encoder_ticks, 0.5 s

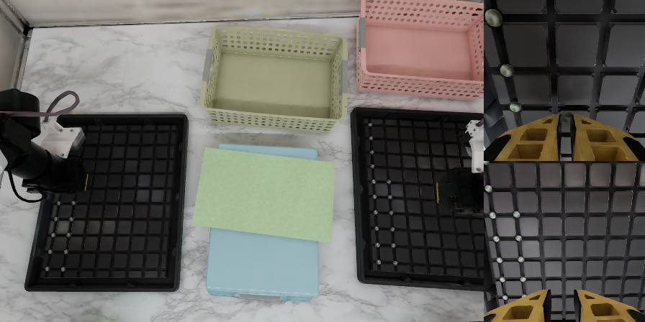R joints -3 79 63 -64 0 -1, 263 -322 130, 16 -1 -99, -6 -100 0, 18. L joints 13 106 71 -55 0 14, 323 372 42, 0 -1 -100, -4 -100 1, 7. Camera 145 32 694, 32 0 -95, -3 -100 -1
2016,2950,2763,1315,2044,2040,18,2192,3254,2859,1422,2044,2203,7

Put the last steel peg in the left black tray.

2016,2950,2763,1315,2044,2040,18,2204,3252,2854,1426,2039,2209,2
